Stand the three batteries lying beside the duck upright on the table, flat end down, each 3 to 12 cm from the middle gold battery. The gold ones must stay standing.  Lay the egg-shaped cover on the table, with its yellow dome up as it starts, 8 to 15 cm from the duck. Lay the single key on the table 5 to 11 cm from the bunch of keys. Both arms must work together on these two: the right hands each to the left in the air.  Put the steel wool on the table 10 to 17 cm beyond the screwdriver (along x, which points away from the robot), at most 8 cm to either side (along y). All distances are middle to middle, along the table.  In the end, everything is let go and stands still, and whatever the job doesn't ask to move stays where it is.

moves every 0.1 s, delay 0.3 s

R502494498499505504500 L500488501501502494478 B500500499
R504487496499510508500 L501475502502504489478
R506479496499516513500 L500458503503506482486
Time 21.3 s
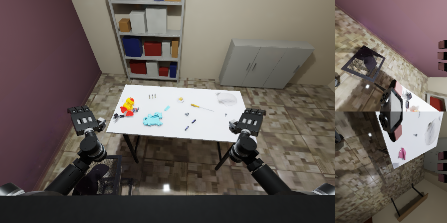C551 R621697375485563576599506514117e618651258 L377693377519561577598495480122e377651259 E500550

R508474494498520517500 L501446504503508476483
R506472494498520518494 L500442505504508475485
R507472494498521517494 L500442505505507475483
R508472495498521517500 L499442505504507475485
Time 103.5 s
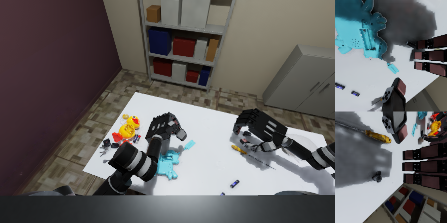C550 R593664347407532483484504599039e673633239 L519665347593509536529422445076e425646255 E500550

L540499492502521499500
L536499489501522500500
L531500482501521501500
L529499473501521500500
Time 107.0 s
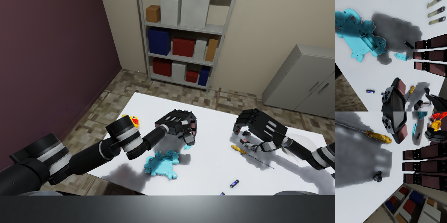C550 R593664347407532483484504599039e673633239 L526657336596521483504427431076e404633294 E500550

L500511499e503514481
L500509498
L507505502
L514502505
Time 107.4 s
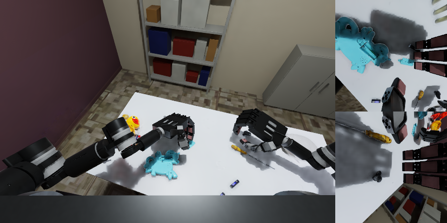C550 R593664347407532483484504599039e673633239 L523665335595523476500428431076e398637292 E500550

L519500506e522501493
L521500507e525501492
L518500504
L514500504
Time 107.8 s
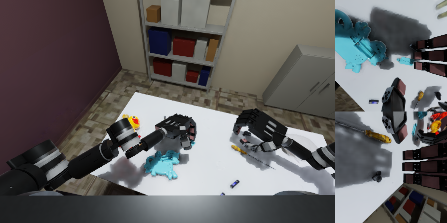C550 R593664347407532483484504599039e673633239 L527667337595522476500428431076e402637290 E500550

L508500502
hold
hold
hold
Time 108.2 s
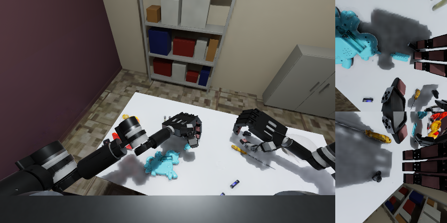C550 R593664347407532483484504599039e673633239 L534667339595522476500427431076e410637289 E500550

L500497500
L500493500
L497492498
L495493496
L493495495500499499500e497508490
